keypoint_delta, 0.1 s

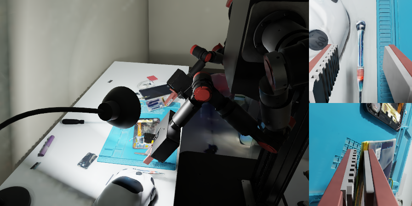R 63 558 888, -65 66 -38, -64 -74 -20, 5. L -20 530 509, -50 86 6, 14 1 99, 33. Camera 608, 0 53 85, 100 0 0

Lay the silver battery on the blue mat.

R500500501497496498504504500 L502502499499501495500501504
